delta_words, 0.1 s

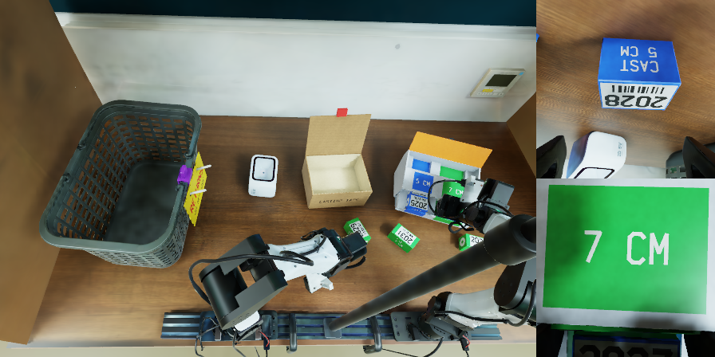R 599 846 447, 16 79 59, 96 0 -26, 77. L 107 850 307, -28 84 46, -85 0 -52, 75. Camera 940, 3 84 54, 100 -4 0

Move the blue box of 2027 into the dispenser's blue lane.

R left 1 down 1 away 1 tipaway 0 close 6 L right 0 tipaway 0 open 1
